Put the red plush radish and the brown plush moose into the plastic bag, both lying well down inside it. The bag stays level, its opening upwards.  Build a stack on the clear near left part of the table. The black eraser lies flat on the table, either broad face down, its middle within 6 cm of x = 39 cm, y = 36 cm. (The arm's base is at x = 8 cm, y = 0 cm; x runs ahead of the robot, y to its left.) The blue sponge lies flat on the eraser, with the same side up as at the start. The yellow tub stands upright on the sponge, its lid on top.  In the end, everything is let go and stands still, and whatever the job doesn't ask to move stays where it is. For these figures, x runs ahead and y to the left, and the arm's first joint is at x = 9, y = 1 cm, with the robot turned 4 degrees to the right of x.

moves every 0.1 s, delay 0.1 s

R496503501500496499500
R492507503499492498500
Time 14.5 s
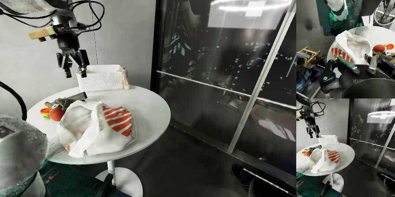C526 R431549383515597482411521541088e413468277

R485513506498484496500
R481518509498478495500
R479522512498474493500
R479523513498472493500
R479524513498472493500
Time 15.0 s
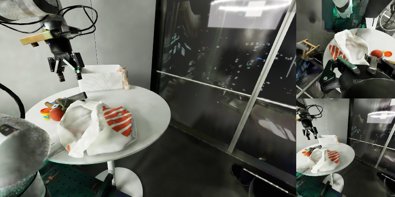C526 R424554384522596484406525522088e414468277

R480523514497472493500
R480523514497471493500
R479523515497471493500
R478524515497471493500
R477524515497471493500
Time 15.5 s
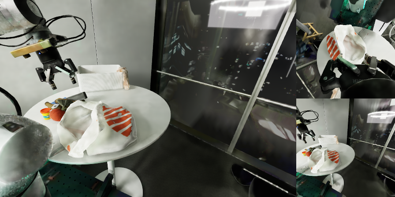C526 R415562387535593490407534488088e414468281

R477523515497471493500
R477523515497471494500
R477523515497471494500
R476523515497471494500
R476524515497471494500
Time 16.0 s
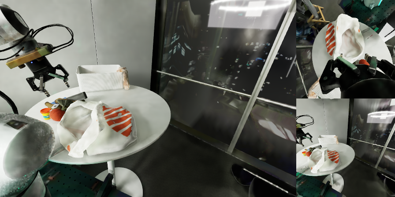C526 R405571391545589502422540453088e414467286

R475524515497471494500
R475524515497471494500
R474524515497471494500
R474524515497471494500
R474525515497471494500
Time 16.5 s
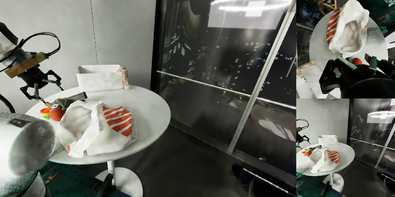C526 R396579395549586515446544428088e414467291

R474526514497471494500
R474527514497471494500
R474528513496471494500
R474529513496472494500
R475529512496472495500
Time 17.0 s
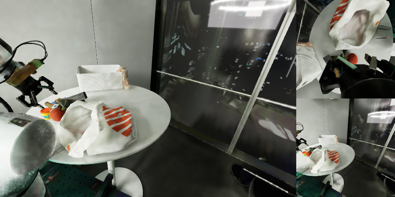C526 R388586399549582529475545414088e414467298

R477528511496474495500
R481523509496479497500
R484519508497483497500
R486516507498485498500
R487514507498486498500
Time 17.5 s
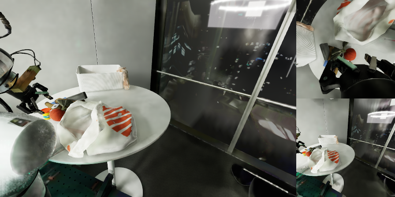C526 R382595401545581538502542409088e414468306

R488513506498488499500
R489512505498489499500
R492508505499492499500
R492508504499492499500
R491508505499492499500
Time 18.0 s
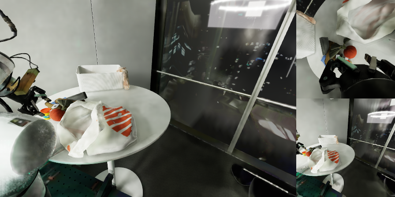C526 R379598402543580542513540410088e414468310

R491508505499491500500
R492507504499493500500
R494505504499495501500
R496503503499497501500
R496502503
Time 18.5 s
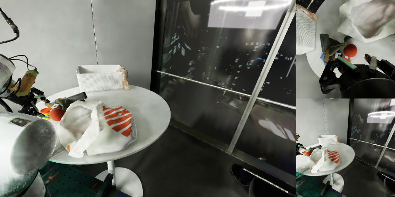C526 R378600403541580544519540410088e414469312

R497502503
R497502503
R498502503
R499501503
R500501503
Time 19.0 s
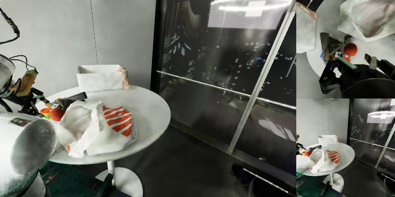C526 R377600403540580545521539410088e414469312

R501500503
R501500502
hold
hold
hold
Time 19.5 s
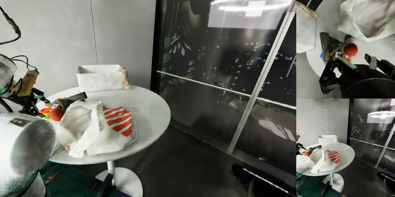C526 R377601403540580544521539410088e414469313

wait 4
R504508507
R509517512
R509517511
R509522510
R506522510500503501500
R505520509501503501500
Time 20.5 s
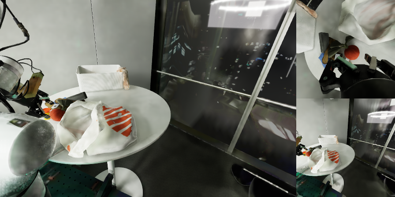C526 R381605407540580545523539411088e416470318

R504518508501503501500
R504515507501503501500
R504511506
R503509506
R503508505
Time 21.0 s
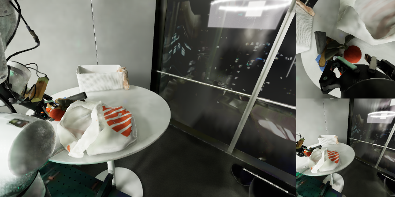C526 R383611409540581544522538410088e417473326

R503508505
R504508505
R503505503
R501503502
hold
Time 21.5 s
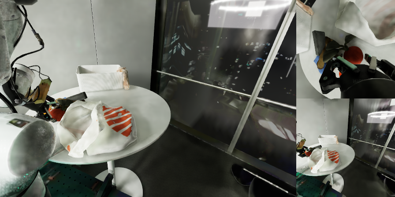C526 R384614411540581544522538410088e418474329

hold
hold
hold
hold
hold
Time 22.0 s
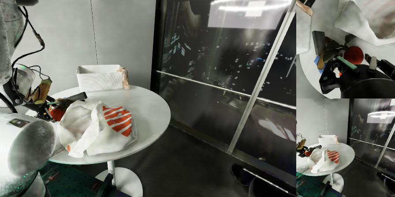C526 R384614411539581544521539410088e418474329

hold
hold
hold
hold
hold
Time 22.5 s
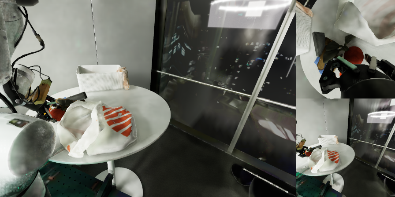C526 R384614411540580544520539410088e418474330

hold
hold
hold
R501500500500500500460
R501500500500500500460
R501500500500500500460
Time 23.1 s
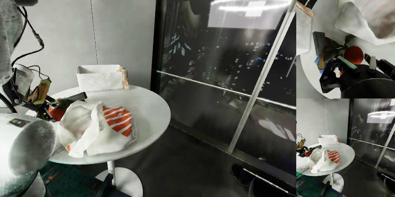C526 R384613411540580544520540410075e417474330

R501500500500500500460
R501501499499500500460
R501501499499500500460
R501501499499500500460
hold
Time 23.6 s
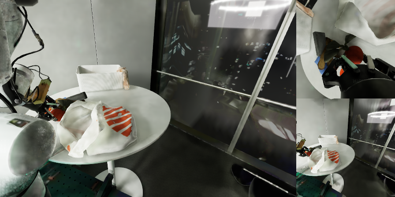C526 R384613411541580544520540410066e418474330

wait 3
R502498505502499503490
R503496510505498505490
R504491519510496510490
R505488526513495513490
R506481526514495514490
R506474523513496514490
R502456520510497510490
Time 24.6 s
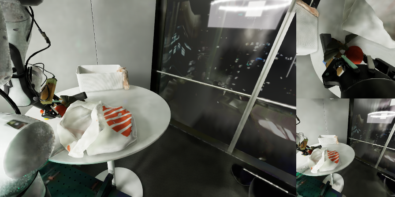C526 R385612420530578555519552416066e420474329

R499440519507498506490
R496432518505498503490
R494429517503498502490
R495441513503498501490
R497455509502497501490
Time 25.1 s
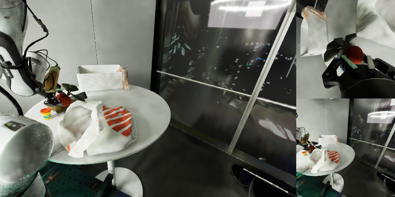C526 R384593429525576560516558420066e420470320

R499472503501497501490
R499484500
R499491499
R499493499
R499493499
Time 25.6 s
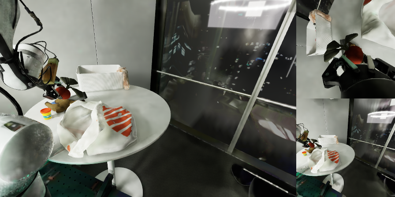C526 R384588430525576560517558420066e419469314

R500493498
R501494498
R501497497
R501499496
R501501497
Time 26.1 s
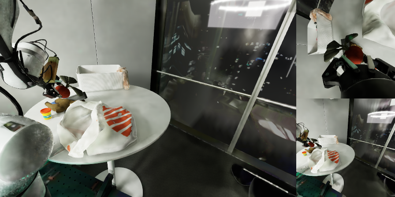C526 R384586430523576561517559421066e419468313

R501501498
hold
hold
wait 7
R503489494498503500490
R506477487495506500490
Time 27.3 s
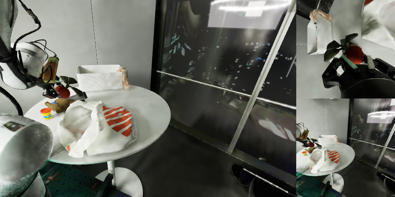C526 R384586429523576561517558420066e418468311

R515465472492510500490
R524456457490512498490
R529465447490512497490
R531477441491511496490
R531489441491510496490
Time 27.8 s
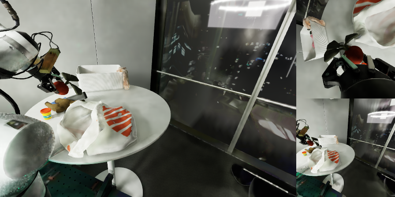C526 R389575419528584547503548412066e416466296

R525498455493507496490
R524505458492507497490
R524510457491508497490
R525513453490510498490
R520510462492507498490
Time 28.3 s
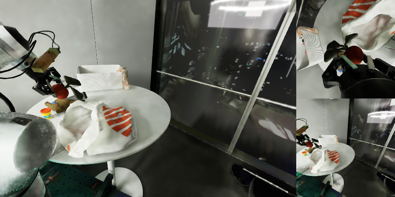C526 R398576404533588535494539408066e417467282

R520509461492507498490
R522510458491508498490
R524511452490509498490
R519508461492507498490
R520509460492507498490
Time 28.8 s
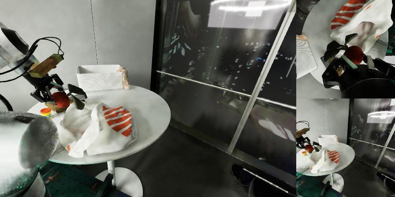C526 R404580393535590525485532406066e418468277

R521510458491508498490
R523512455489509498490
R523521459491507498490
R522529465493504498490
R519539476495502498490
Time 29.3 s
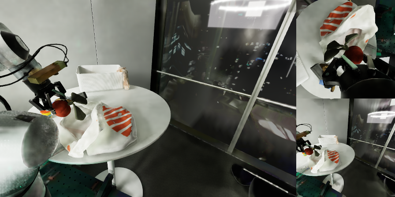C526 R410585381536592513476523406066e420469272

R515546487497501498490
R510535495
R514535503498503495490
R518536508497505492490
R525537513496507488490
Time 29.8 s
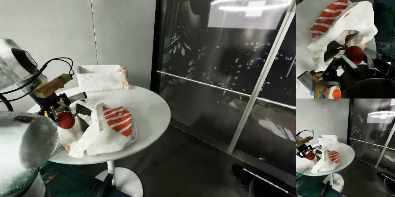C526 R416597376538592510475521405066e419468277

R530537515494509485490
R531532512497511486490
R530527508499512487490
R525519504500510489490
R523513501501509490490
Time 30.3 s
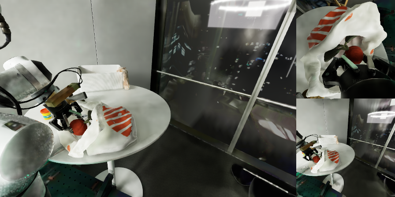C526 R428607378551586504469523408066e417466295

R521507500503508491490
R520504500503507492490
R518503500503506492490
R516503499502505492490
R514503498502504493490
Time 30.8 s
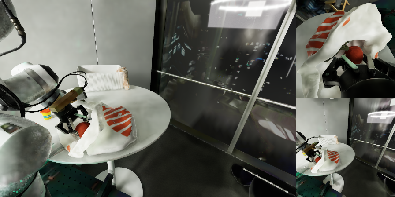C526 R434610378556583502462527412066e418466301

R513503498502504493490
R513503497502504493490
R514503496502504493490
R512503497501503494490
R510502497501502495490
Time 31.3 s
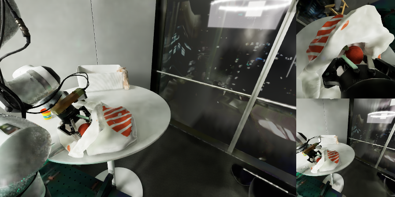C526 R437611377558581502459531414066e419466303

R508501498500501495490
R507501499500501495490
R506501499500501495490
R506501499500501495490
R504501499500501496490
